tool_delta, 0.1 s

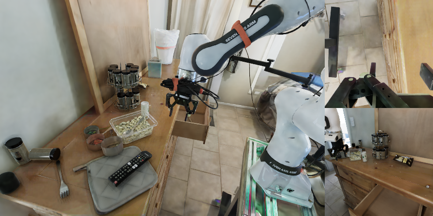R 92 412 582, -11 98 -18, -92 -4 39, 68. Camera 505, 3 53 85, 100 -5 0

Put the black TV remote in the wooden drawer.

R533517509499499506501
